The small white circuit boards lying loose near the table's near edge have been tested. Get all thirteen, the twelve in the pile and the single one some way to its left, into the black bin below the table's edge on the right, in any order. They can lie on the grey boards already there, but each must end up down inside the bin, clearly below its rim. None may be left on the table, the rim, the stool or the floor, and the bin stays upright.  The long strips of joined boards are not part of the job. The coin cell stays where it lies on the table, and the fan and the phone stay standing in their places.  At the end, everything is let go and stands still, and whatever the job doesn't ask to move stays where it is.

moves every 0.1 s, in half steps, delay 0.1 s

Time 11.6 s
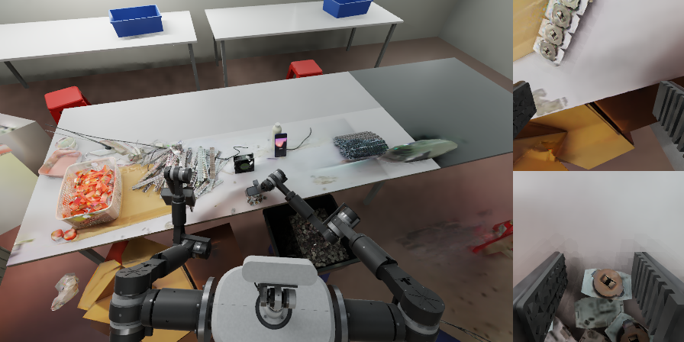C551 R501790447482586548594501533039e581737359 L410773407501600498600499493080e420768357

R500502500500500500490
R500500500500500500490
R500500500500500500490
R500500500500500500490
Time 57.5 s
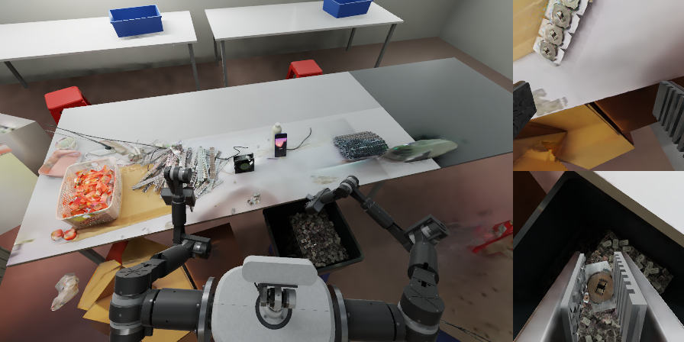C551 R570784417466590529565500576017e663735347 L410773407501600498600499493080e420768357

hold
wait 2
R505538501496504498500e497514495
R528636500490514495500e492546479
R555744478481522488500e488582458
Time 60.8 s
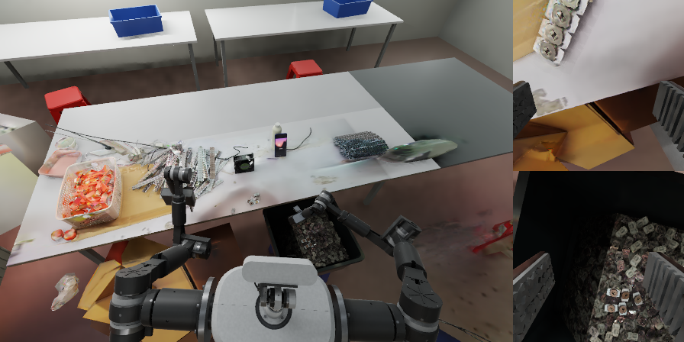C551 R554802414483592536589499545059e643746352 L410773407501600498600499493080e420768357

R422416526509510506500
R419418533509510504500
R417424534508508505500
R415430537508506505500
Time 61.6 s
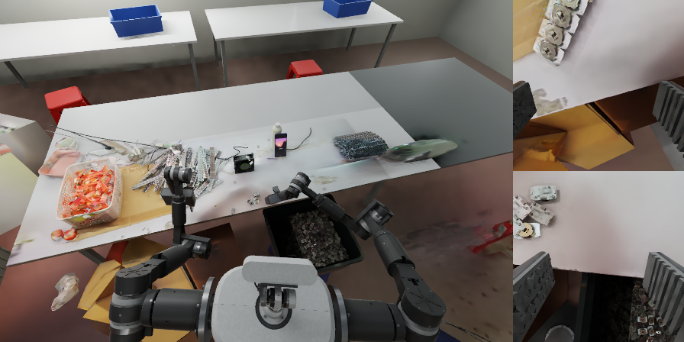C551 R525775428484587547594500534059e616735364 L410773407501600498600499493080e420768357

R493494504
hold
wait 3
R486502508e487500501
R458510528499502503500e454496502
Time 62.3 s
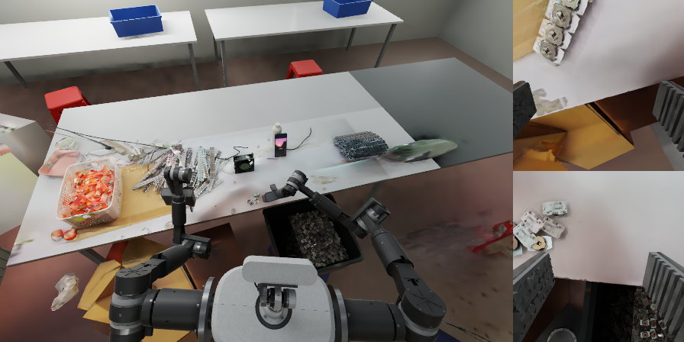C551 R523775429484587547594500533059e609734365 L410773407501600498600499493080e420768357

R428518544e422490503
R415524545e404484500
R421526532e409484497
R446516514e439488495
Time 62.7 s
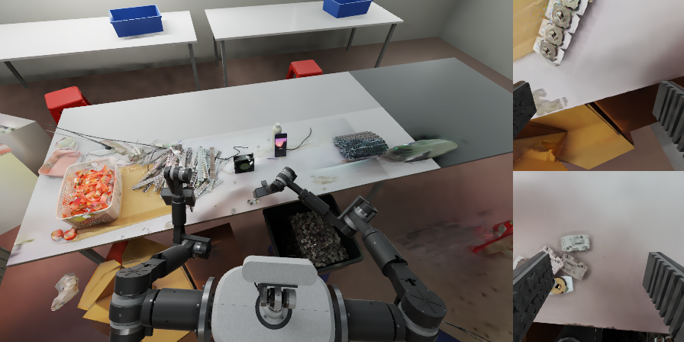C551 R508779438483586547595501532059e598732365 L410773407501600498600499493080e420768357

R474506504e470494497
R492500498
hold
hold
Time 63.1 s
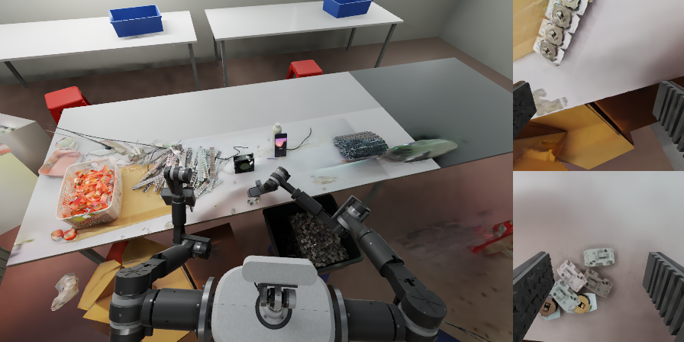C551 R504780439483587547594501533059e591731364 L410773407501600498600499493080e420768357

hold
R497510507501500497495
R494520513501500497495
R491524512500498500490
R493524511500500500490
R494524513499500498490
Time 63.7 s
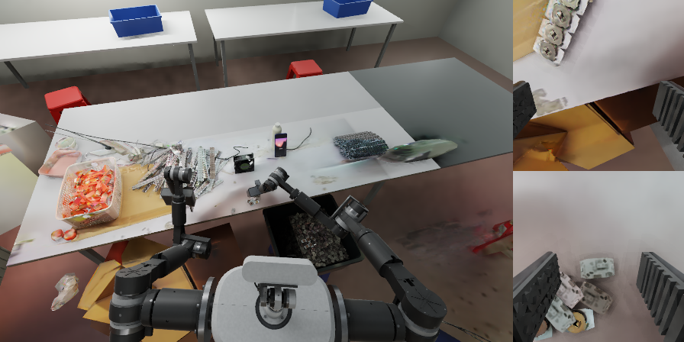C551 R503784442484586548594500533047e589731364 L410773407501600498600499493080e420768357

R493522511499500498493
R496522505
R497522499
R499518498
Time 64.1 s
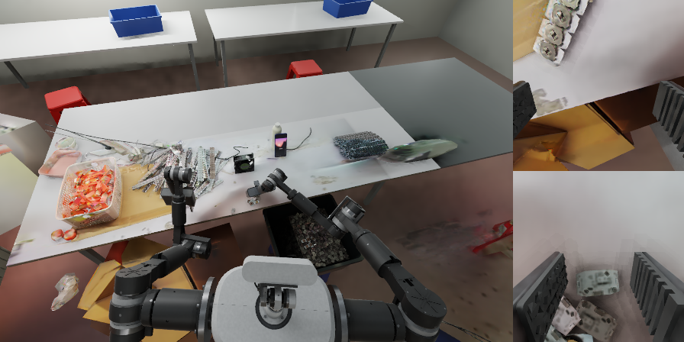C551 R502788444484587547595500533042e586731363 L410773407501600498600499493080e420768357

R499512498
R500506500500498500495
R500502500500498500495
R500500500500500500490
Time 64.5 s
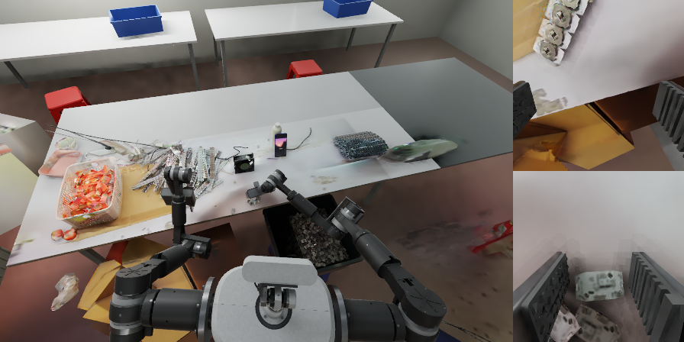C551 R502790444484587547594499533038e586732362 L410773407501600498600499493080e420768357

R500500500500500500490
R500500500500500500490
R500500500500500500490
R500500500500500500490
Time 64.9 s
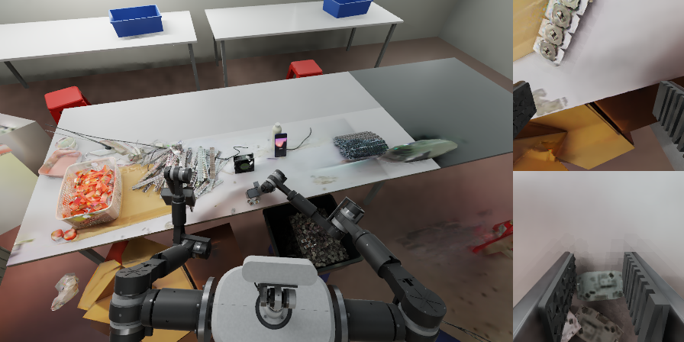C551 R502790444484587547594499533030e586732362 L410773407501600498600499493080e420768357

R500500500500500500495
R500500500500500500495
R500490500500500500495
R500480500500500500505
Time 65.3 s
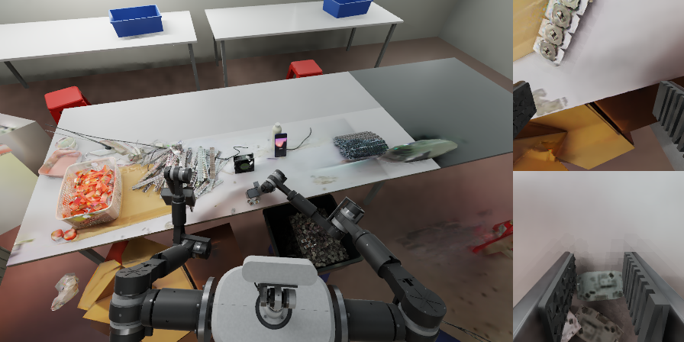C551 R502790444484587547594500534030e587732363 L410773407501600498600499493080e420768357

R513470499
R525462499
R548454499
R565448496
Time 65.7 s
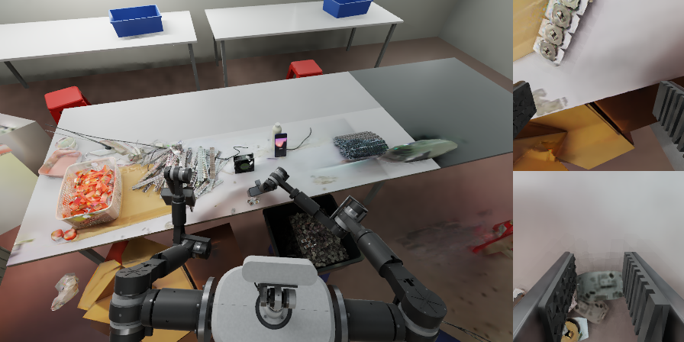C551 R507782442483587547594500534030e591731364 L410773407501600498600499493080e420768357

R545470501e549486512
R518492506e518488506
R505498504
hold
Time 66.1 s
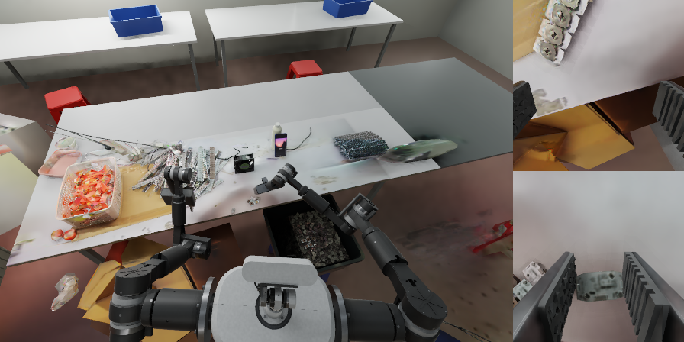C551 R513778442484587547594499533030e600729366 L410773407501600498600499493080e420768357

hold
R516504492497502499500e514504501
R559512469490502499500e554512500
R606518440482502497500e600522495
R643526416475502494500e628524488
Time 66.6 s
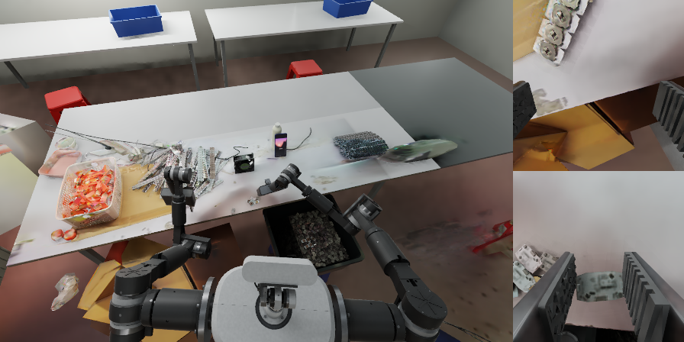C551 R523779435485590540594501533030e609731365 L410773407501600498600499493080e420768357

R654526402476500491500e637522480
R637524410480500491500e618516475
R593516437489500493500e579510480
R539506479e532502490
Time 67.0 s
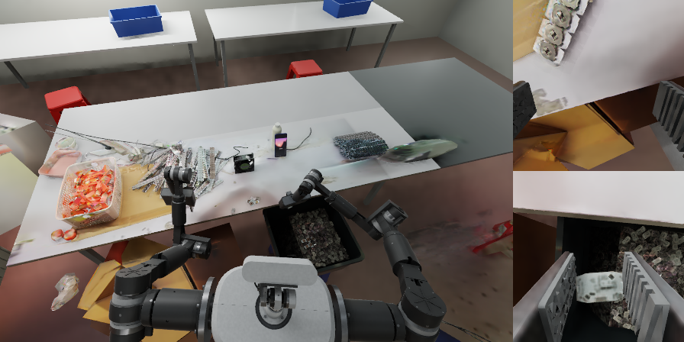C551 R550784417490596527594500533030e630734362 L410773407501600498600499493080e420768357

R510502497
hold
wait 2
R512532497e510516489
R545614482498504501500e542560458
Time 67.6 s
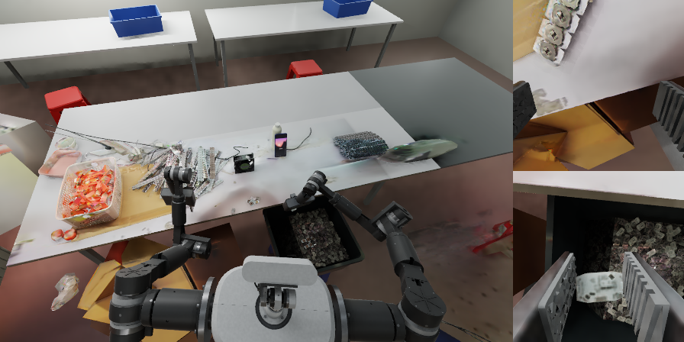C551 R551786416490596527594501533030e637739357 L410773407501600498600499493080e420768357

R586708448497506499500e577602416
R613762401493504497500e598618380
R578668420493502497500e561572419
R571650401493500497500e557558416
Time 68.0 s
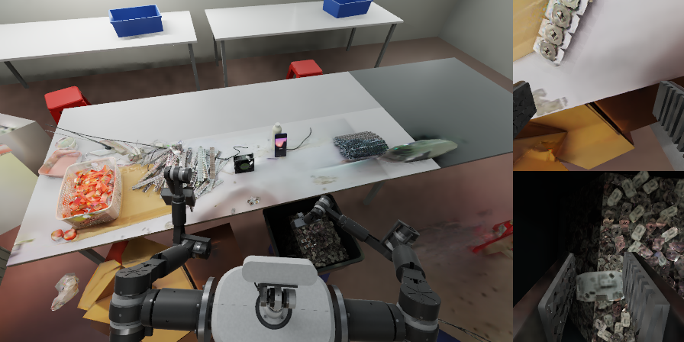C551 R569827403492597525595500530030e650755342 L410773407501600498600499493080e420768357

R576666379496496498500e568560396
R569634383491496496500e553542414
R530556442495498499500e523516460
R508512486
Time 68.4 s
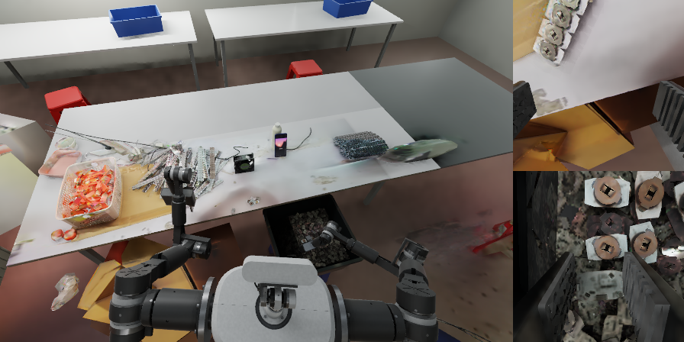C551 R580851385492597523595500533030e659763328 L410773407501600498600499493080e420768357

hold
hold
hold
R500500500500500500514
R500500500500500500512
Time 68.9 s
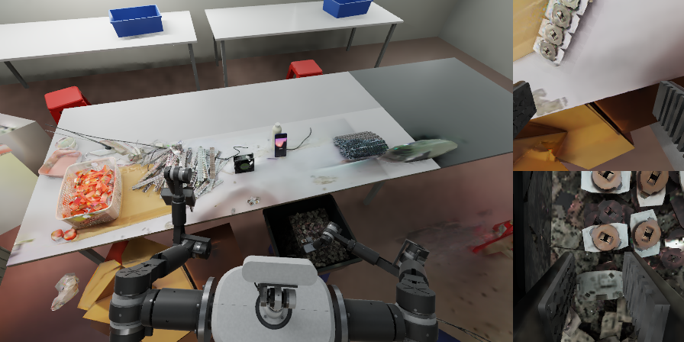C551 R580851385492597523594500533037e659763327 L410773407501600498600499493080e420768357

hold
hold
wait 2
R497478502
R493454504
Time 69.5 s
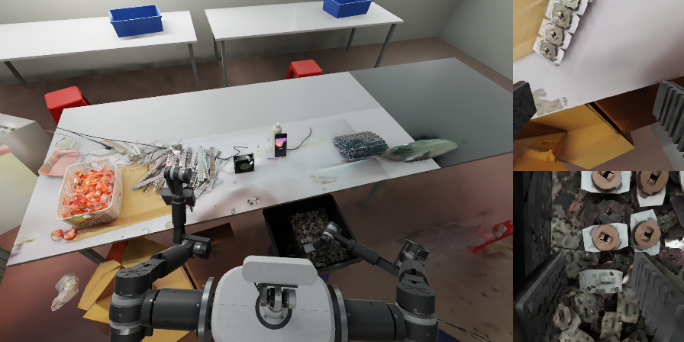C551 R579849384492597523594500533042e660762328 L410773407501600498600499493080e420768357

R479440515503486505504
R466434525507474508500
R460432531508470509500
R454432532508468509500
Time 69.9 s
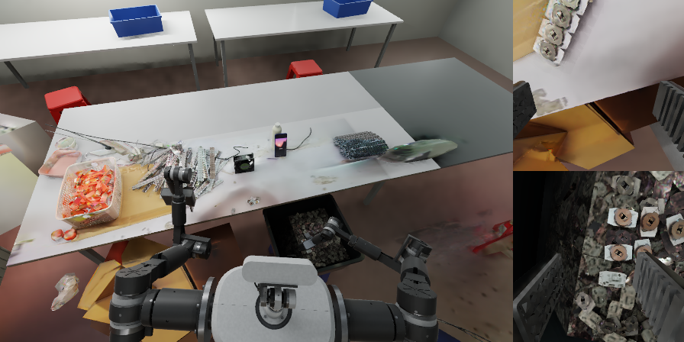C551 R572836388483596523587504549045e661757332 L410773407501600498600499493080e420768357

R457432533508470509500
R454428535508470509500
R455430534508470509500
R452430533508468509500
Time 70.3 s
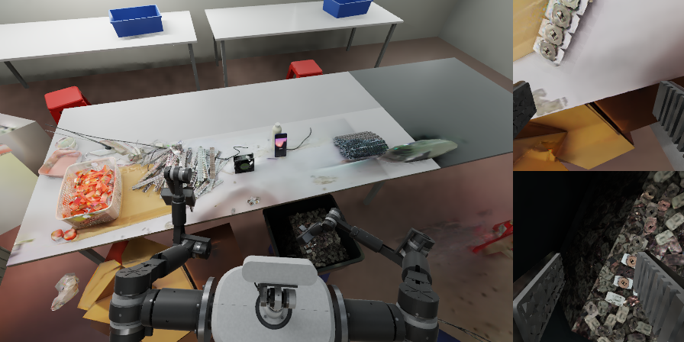C551 R562822394471593523573506568045e660752338 L410773407501600498600499493080e420768357

R451432532508468509500
R451428535509470511500
R452428533508470509500
R454432535508470509500
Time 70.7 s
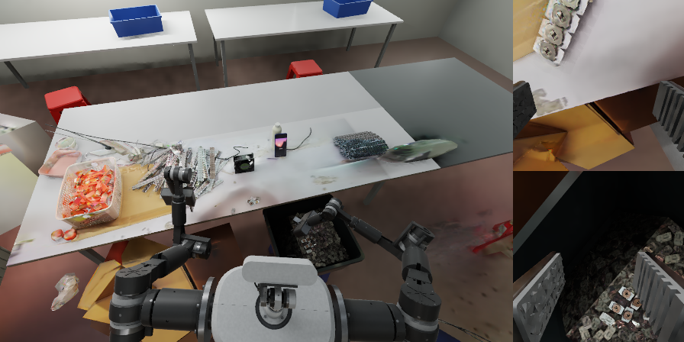C551 R552807400459589519553506584045e657746344 L410773407501600498600499493080e420768357

R450432537509468511500
R450434537508468509500
R445432545507474508500
R442434551507478508500
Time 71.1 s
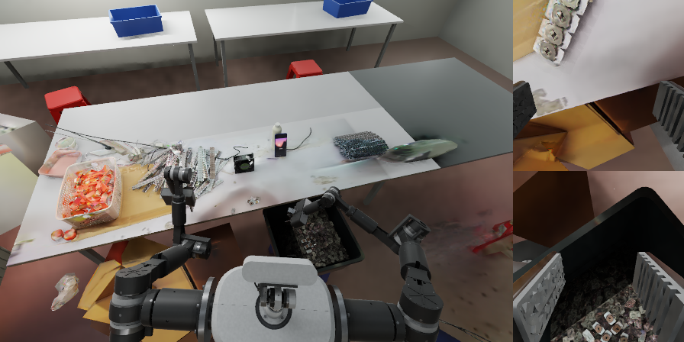C551 R542794408449585513532504595045e649742351 L410773407501600498600499493080e420768357

R438436556504480507500
R434438561504484507500
R434440561504484507500
R435442558503482505500
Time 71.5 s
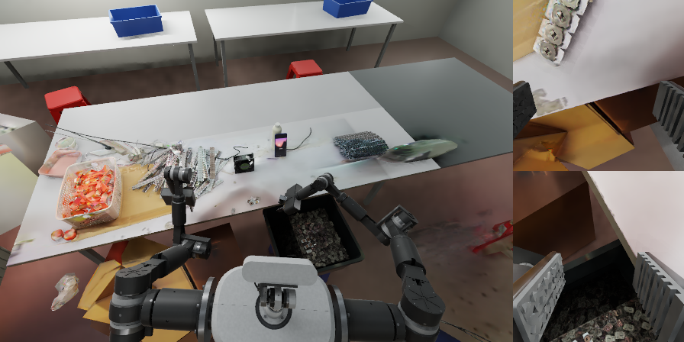C551 R530782420444582508518502598045e636736360 L410773407501600498600499493080e420768357

R446452547505486504500
R456462539503490505500
R476480519
R490492503
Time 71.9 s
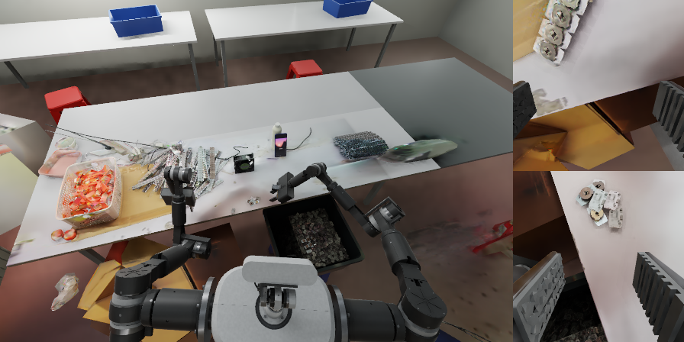C551 R521774428441581505510500600045e624731365 L410773407501600498600499493080e420768357

hold
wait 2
R487506513e479500504
R455520534e434502507
R428532536e403504505
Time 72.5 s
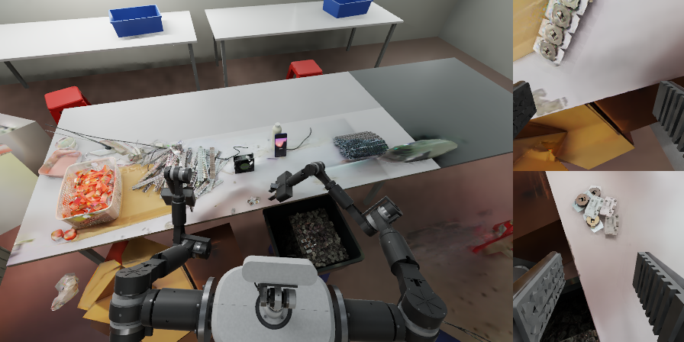C551 R518776432442581506510500600045e618731365 L410773407501600498600499493080e420768357

R430528519e417504501
R463512501e462502499
R488500496
hold
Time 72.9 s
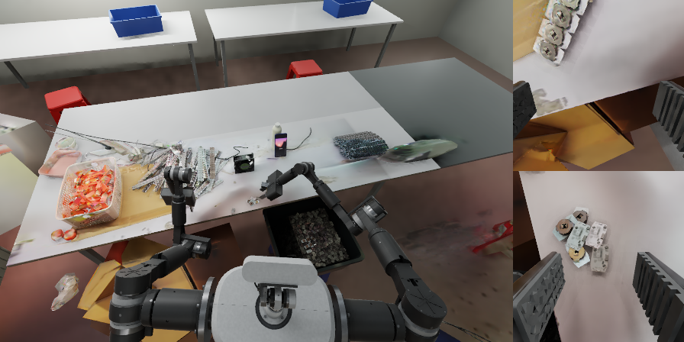C551 R509779434441581505509500600045e607731366 L410773407501600498600499493080e420768357

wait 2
R491510501502500499495
R484520500502500499495
R483524499499500498490
R482524497499500498490
